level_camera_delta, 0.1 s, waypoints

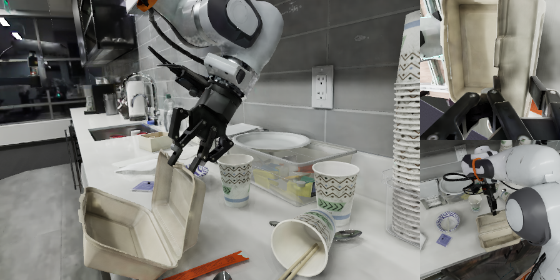R -63 157 506, -56 79 -27, 72 62 31, 40. Camera 307, -1 21 98, 100 7 0

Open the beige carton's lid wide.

R509494512499500499518
